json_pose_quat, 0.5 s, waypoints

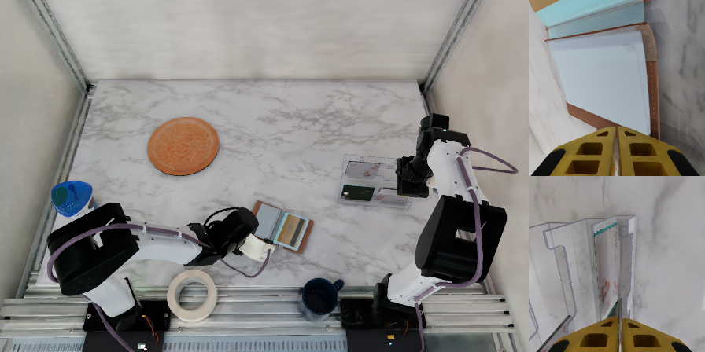R 291 -375 104, 12 1 -99, -99 12 -12, 0. L 226 18 18, 57 -36 -74, -60 43 -68, 0. Camera -164 -6 944, 51 -2 -86, -1 -100 1
{"right": {"position": [0.291, -0.375, 0.104], "rotation": [0.049, -0.663, 0.746, -0.038], "gripper": 0.000}, "left": {"position": [0.226, 0.018, 0.018], "rotation": [0.180, -0.433, 0.825, -0.315], "gripper": 0.000}}

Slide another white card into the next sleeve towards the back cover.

{"right": {"position": [0.281, -0.293, 0.129], "rotation": [0.175, -0.754, 0.630, -0.067]}, "left": {"position": [0.223, 0.020, 0.004], "rotation": [0.176, -0.433, 0.834, -0.294]}}
